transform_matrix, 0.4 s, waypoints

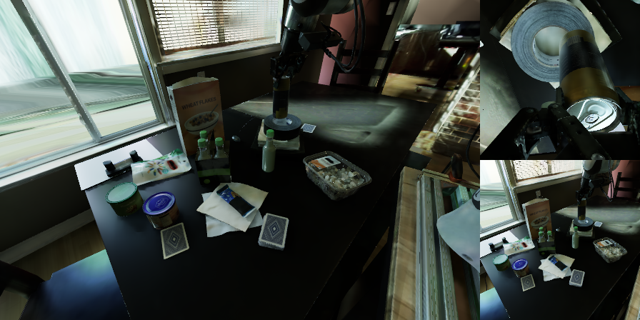R 554 -208 282, 25 -8 -97, 31 95 0, 53. Camera 249 431 463, 51 -63 -59, -80 -60 -4
matrix: -0.917 0.313 0.246 0.554 0.302 0.950 -0.084 -0.208 -0.260 -0.003 -0.966 0.282; gripper: 0.053

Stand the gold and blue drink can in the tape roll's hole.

matrix: -0.891 0.349 0.288 0.556 0.331 0.937 -0.112 -0.238 -0.309 -0.004 -0.951 0.282; gripper: 0.035
